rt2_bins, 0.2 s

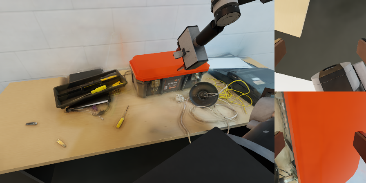R 510 -479 223, 59 -17 -79, 76 -20 61, 69. L 493 462 278, 0 1 -100, -100 0 0, 74. Base. Head -30 42. Camera 121 -31 539, 64 -37 -67, -50 -87 0

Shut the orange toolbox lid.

0 108 133 154 128 128 128 14 128 128 128 128 128 128 0 128 128 128 128 128
